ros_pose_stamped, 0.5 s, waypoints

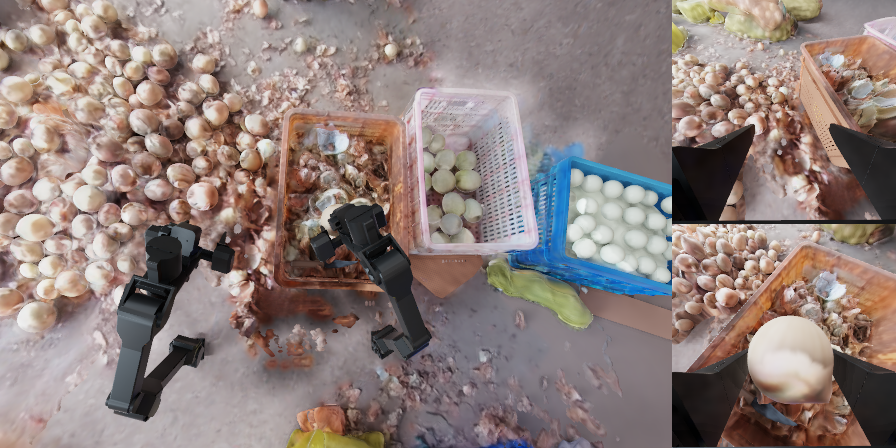R 344 -113 366, 55 30 -78, 49 -87 1, 76. L 317 202 380, 73 -24 -64, -30 -95 1, 86. Camera 171 6 1181, 20 -14 -97, -2 -99 14
right_pose: {position: {x: 0.3437, y: -0.1126, z: 0.3661}, orientation: {x: -0.912, y: -0.238, z: -0.324, w: 0.082}}
right_gripper: {position: 0.0759}
left_pose: {position: {x: 0.3171, y: 0.2022, z: 0.3797}, orientation: {x: 0.896, y: -0.137, z: 0.417, w: 0.068}}
left_gripper: {position: 0.0859}

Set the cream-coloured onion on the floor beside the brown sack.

right_pose: {position: {x: 0.3448, y: -0.3086, z: 0.3714}, orientation: {x: -0.946, y: 0.004, z: -0.324, w: -0.002}}
right_gripper: {position: 0.0352}
left_pose: {position: {x: 0.3171, y: 0.2022, z: 0.3795}, orientation: {x: 0.896, y: -0.137, z: 0.417, w: 0.068}}
left_gripper: {position: 0.0857}
